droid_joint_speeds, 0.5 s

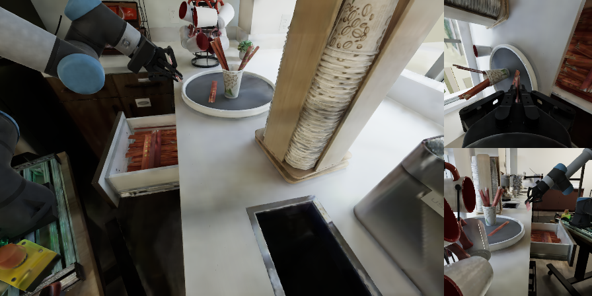R joints -187 -91 132 -177 -92 99, 548 59 155, 71 -12 -70, -66 24 -71, 4. Camera 271 -527 403, 47 56 -68, 78 -63 2

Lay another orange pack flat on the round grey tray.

[0.19, 0.37, -0.38, 0.27, -0.26, 0.47, 1.00]
